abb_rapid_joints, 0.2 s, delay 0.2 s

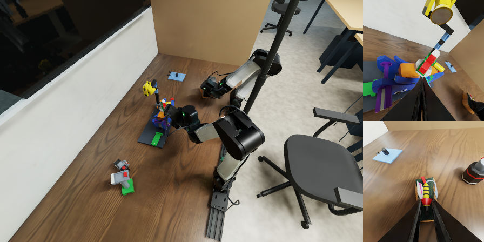R joints 3 66 10 -2 47 58, 205 -363 42, 39 -71 -58, -91 -41 -11, 21. L joints -39 90 30 44 -7 -33, 345 -4 148, 82 -51 -27, -34 -80 49, 0. Camera 117 508 782, 19 -59 -79, -95 -31 0
T_ROB_R: MoveAbsJ [3.0,65.6,9.6,-2.4,46.7,58.0], vmax, fine, tool0;
T_ROB_R: g_MoveTo 21.5;
T_ROB_L: MoveAbsJ [-39.3,89.9,29.9,44.4,-6.5,-33.0], vmax, fine, tool0;
T_ROB_L: g_MoveTo 0.0;

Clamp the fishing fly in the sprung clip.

T_ROB_R: MoveAbsJ [2.9,56.4,15.5,-17.6,46.9,57.9], vmax, fine, tool0;
T_ROB_R: g_MoveTo 18.1;
